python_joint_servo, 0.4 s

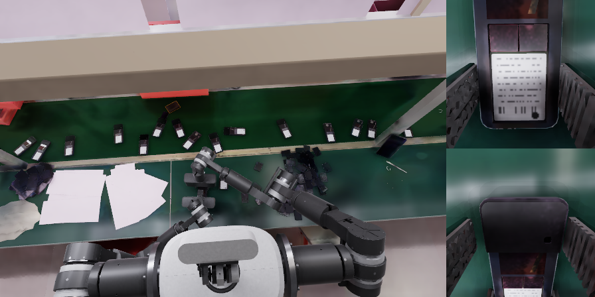R joints -52 111 39 -61 18 99 62, 388 83 23, 1 1 -100, -11 -99 -1, 58. L joints -81 -103 160 -112 29 111 -49, 316 89 17, 27 -3 -96, -12 -99 0, 49. Camera 14 -15 1316, 41 -2 -91, -7 -100 -1
right.servo_j([-0.916, 1.943, 0.675, -1.066, 0.308, 1.729, 1.077])
right.gripper.move(0.058)
left.servo_j([-1.410, -1.799, 2.792, -1.958, 0.508, 1.934, -0.861])
left.gripper.move(0.049)

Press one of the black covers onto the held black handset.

right.servo_j([-0.906, 1.948, 0.682, -1.078, 0.312, 1.762, 1.076])
right.gripper.move(0.055)
left.servo_j([-1.413, -1.800, 2.796, -1.961, 0.509, 1.935, -0.859])
left.gripper.move(0.007)
